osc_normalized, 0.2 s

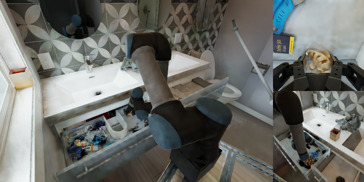R 567 14 -235, 40 0 -92, 0 100 0, 48. Camera -154 398 522, 71 -44 -55, -53 -85 0

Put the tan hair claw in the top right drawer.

[0.001, -0.002, 0.003, -0.005, -0.006, -0.001, 0.80]
